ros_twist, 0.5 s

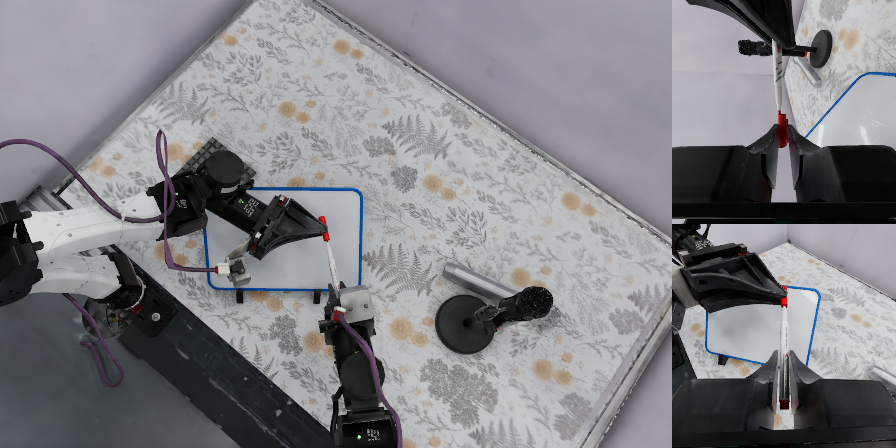R 240 -34 208, 62 76 -19, 77 -63 -3, 9. L 294 52 206, 17 -96 -20, -21 17 -96, 13. Camera 112 -133 1086, 23 18 -96, 63 -78 0

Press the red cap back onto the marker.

right_twist: {linear: {x: 0.026, y: 0.029, z: 0.003}, angular: {x: 0.00, y: 0.00, z: 0.00}}
right_gripper: {position: 0.000}
left_twist: {linear: {x: -0.014, y: -0.008, z: 0.000}, angular: {x: -0.01, y: 0.02, z: -0.07}}
left_gripper: {position: 0.000}
